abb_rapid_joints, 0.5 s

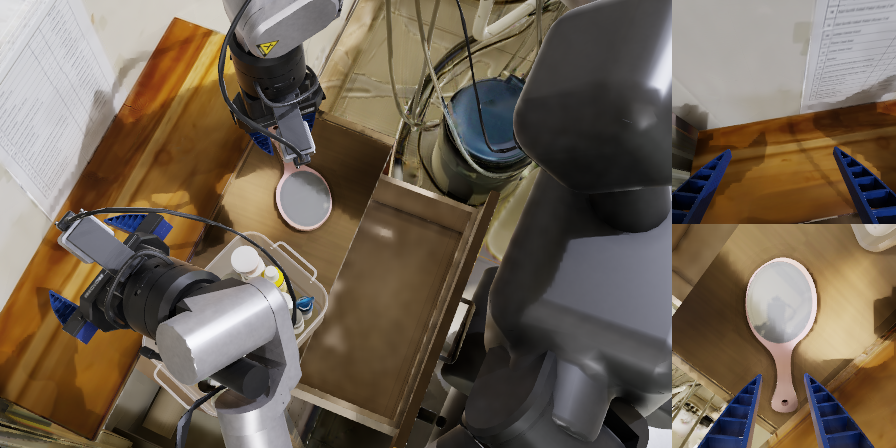R joints -106 -42 95 -73 62 -73 4, 418 -63 21, -12 12 -98, 72 69 0, 42. L joints -38 51 -9 -122 -145 -83 -122, 535 227 148, 81 -10 -57, -14 -99 -2, 102. Camera 146 366 1112, 13 -30 -95, -91 -41 0
T_ROB_R: MoveAbsJ [-105.7,-42.3,95.3,-73.0,62.3,-72.6,4.1], vmax, fine, tool0;
T_ROB_R: g_MoveTo 41.5;
T_ROB_L: MoveAbsJ [-38.5,50.6,-8.7,-121.5,-145.4,-83.4,-121.6], vmax, fine, tool0;
T_ROB_L: g_MoveTo 102.2;

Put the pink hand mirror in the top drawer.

T_ROB_R: MoveAbsJ [-102.4,-39.7,96.8,-72.5,64.5,-68.6,4.6], vmax, fine, tool0;
T_ROB_R: g_MoveTo 41.4;
